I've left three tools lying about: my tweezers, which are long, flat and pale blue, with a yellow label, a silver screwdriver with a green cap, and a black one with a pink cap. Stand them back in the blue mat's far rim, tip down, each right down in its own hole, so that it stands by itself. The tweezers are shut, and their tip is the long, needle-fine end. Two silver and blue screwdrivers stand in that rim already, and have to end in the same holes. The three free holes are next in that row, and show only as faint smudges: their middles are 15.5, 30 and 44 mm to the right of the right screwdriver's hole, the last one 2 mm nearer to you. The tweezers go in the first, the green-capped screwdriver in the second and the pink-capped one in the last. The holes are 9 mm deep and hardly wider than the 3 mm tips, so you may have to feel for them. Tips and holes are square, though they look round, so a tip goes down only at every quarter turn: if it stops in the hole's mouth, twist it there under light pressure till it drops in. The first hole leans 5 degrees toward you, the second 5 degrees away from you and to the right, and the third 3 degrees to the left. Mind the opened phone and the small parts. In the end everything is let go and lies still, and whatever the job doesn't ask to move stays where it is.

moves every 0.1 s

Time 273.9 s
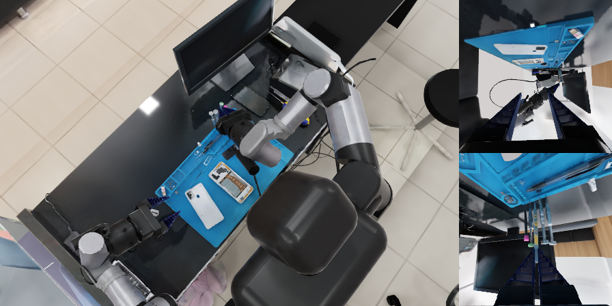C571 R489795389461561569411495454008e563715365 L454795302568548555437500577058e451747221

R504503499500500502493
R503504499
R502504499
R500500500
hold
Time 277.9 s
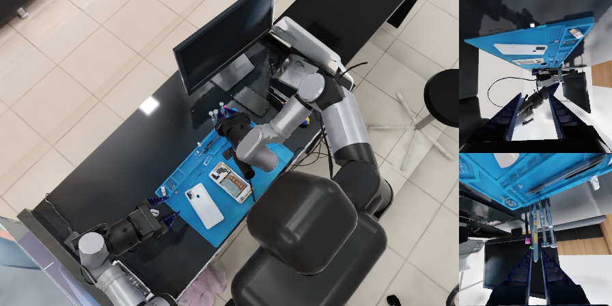C571 R490796388465560572408494461021e560718364 L454795302568548555437500577058e451747221

R504491490
R504488488
R504486486500500501508
R505485485500500501508
R504486487500500500512
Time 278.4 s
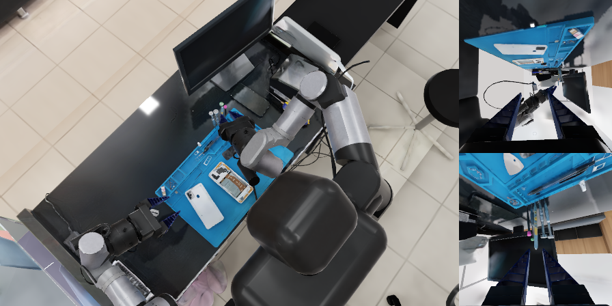C571 R494790382466560573408494462030e561716364 L454795302568548555437500577058e451747221

R503487489500500500508
R502489492500499501508
R501493494e497491501
R500496498e495493500
R499498499
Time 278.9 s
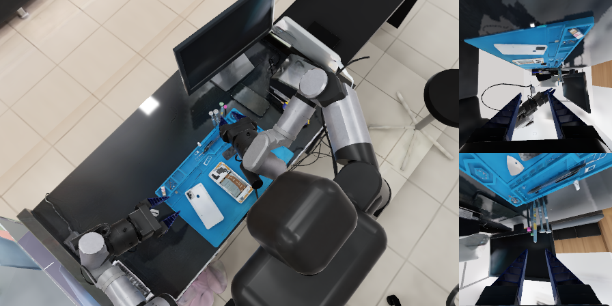C571 R495787379465559573408493461039e560713365 L454795302568548555437500577058e451747221

hold
hold
hold
hold
hold
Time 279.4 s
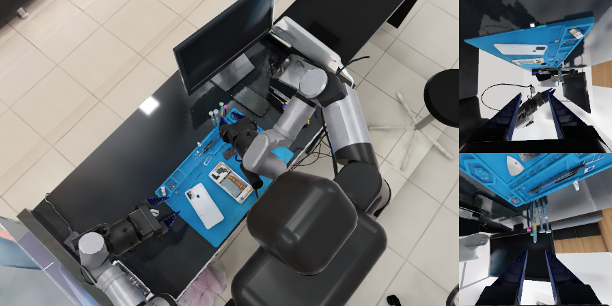C571 R494787379465559572408493461039e560713365 L454795302568548555437500577058e451747221

hold
hold
hold
hold
hold
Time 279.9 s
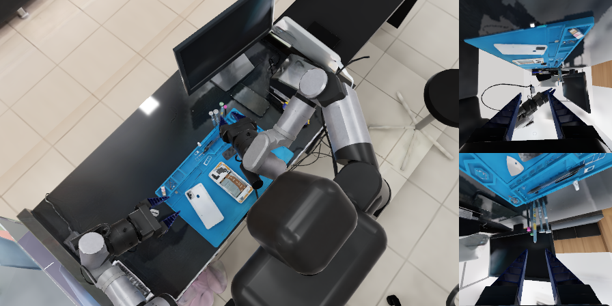C571 R494787379465559572408493461039e560713365 L454795302568548555437500577058e451747221

hold
hold
hold
hold
hold
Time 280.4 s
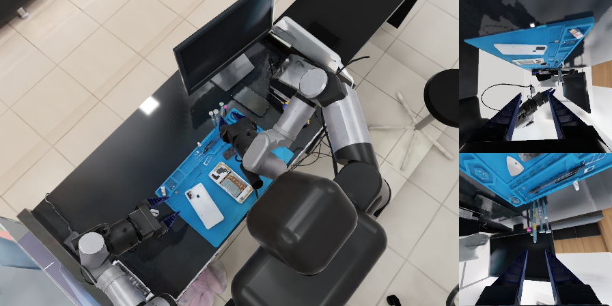C571 R494787379465559572408493461039e560713365 L454795302568548555437500577058e451747221

done
